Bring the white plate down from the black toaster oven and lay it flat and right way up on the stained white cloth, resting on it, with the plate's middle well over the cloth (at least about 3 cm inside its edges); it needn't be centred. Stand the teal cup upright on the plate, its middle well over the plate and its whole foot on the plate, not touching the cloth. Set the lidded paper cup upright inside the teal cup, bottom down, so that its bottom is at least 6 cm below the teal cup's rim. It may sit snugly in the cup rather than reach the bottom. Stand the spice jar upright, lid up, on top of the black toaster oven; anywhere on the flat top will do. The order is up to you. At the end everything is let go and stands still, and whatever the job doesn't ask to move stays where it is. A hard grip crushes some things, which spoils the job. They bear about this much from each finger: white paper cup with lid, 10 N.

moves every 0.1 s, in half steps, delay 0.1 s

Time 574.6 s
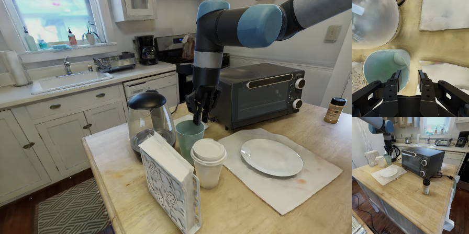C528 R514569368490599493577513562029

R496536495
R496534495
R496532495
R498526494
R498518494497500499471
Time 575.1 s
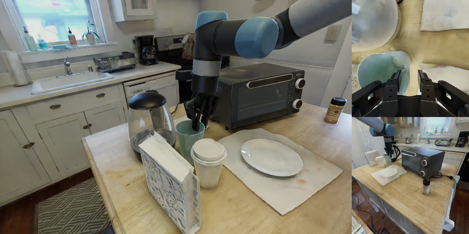C528 R514573368490599493577513562029

R498512494497500499471
R500508494497500499471
R499504496
R499502496500500500481
hold
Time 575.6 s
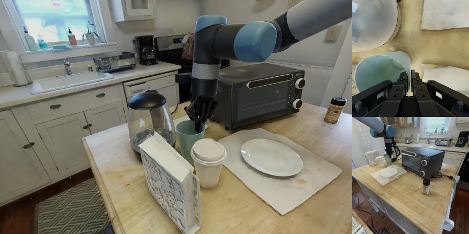C528 R514575368490599492577513562005

R499502498500500500495
R499502498500500500495
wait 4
R505492502
R508482504
R509474507
R512464510
R512458515
R512454517
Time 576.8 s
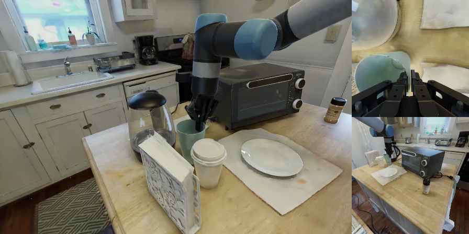C528 R514573368490599491577513562005

R510460516
R507468512
R505476509
R503482508
R503484508
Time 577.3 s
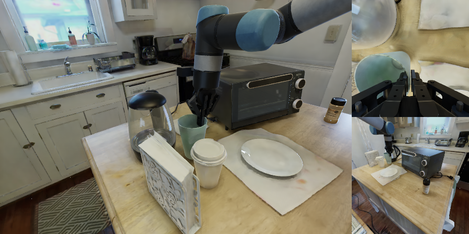C528 R515570369491599491577513562005

R502488506
R502492506
R501496502
R500498500
R498500501
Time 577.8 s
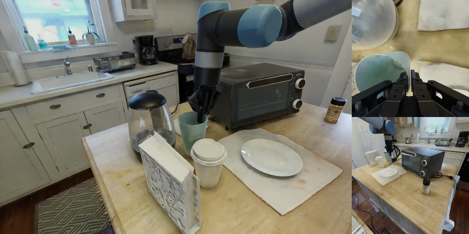C528 R516568370490599492577513562005

R498502501
hold
R499504498
R499504498
R499504498
R506504500
R522500503500494500495
R549494506500486500495
R579488508499476498495
R610480509501468497495
R635476509501460497495
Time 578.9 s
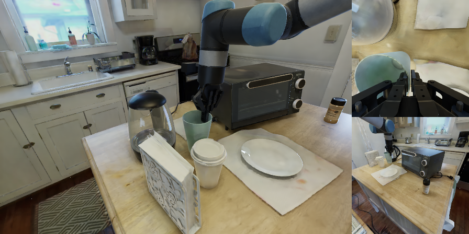C528 R522567371491599492573513567005

R654474504501454497495
R670472499502448499495
R675474490500446500495
R674476482500444500495
R668480476498446501495
